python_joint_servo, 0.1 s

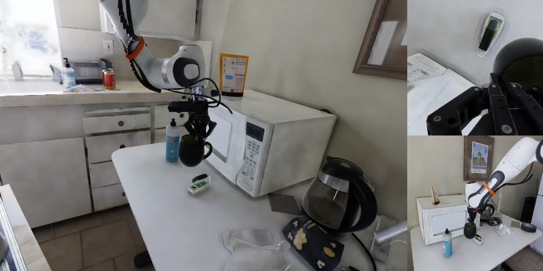R joints 16 29 -16 -110 -7 143 -9, 648 -20 183, 7 -19 -98, -27 94 -20, 8. Camera 69 -517 526, 71 60 -38, 67 -74 9
arm.servo_j([0.275, 0.503, -0.277, -1.920, -0.118, 2.490, -0.165])
arm.gripper.move(0.008)

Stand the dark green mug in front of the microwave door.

arm.servo_j([0.308, 0.612, -0.257, -1.831, -0.108, 2.477, -0.095])
arm.gripper.move(0.000)
